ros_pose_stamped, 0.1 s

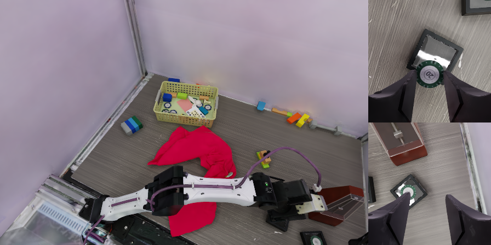R 211 -444 167, 74 -18 -65, -24 -97 1, 50. L 254 -254 68, 22 -60 -77, -92 -39 4, 38. Camera -12 -10 803, 53 23 -82, 40 -92 0
right_pose: {position: {x: 0.2105, y: -0.4442, z: 0.1672}, orientation: {x: 0.901, y: -0.106, z: 0.417, w: 0.053}}
right_gripper: {position: 0.0501}
left_pose: {position: {x: 0.2543, y: -0.2542, z: 0.0675}, orientation: {x: 0.787, y: -0.516, z: 0.271, w: 0.200}}
left_gripper: {position: 0.0385}

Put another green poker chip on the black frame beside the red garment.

right_pose: {position: {x: 0.2106, y: -0.4443, z: 0.1673}, orientation: {x: 0.901, y: -0.106, z: 0.418, w: 0.053}}
left_pose: {position: {x: 0.2594, y: -0.2619, z: 0.0764}, orientation: {x: 0.787, y: -0.508, z: 0.293, w: 0.189}}
left_gripper: {position: 0.0318}
